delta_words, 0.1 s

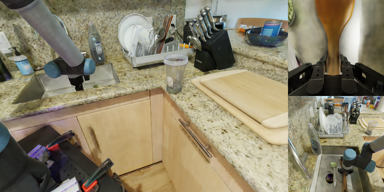R -421 480 760, 1 100 0, 28 0 -96, 23. Camera 509, -3 54 84, 100 6 0

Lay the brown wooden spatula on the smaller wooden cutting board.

R up 24 tipaway 0 close 23
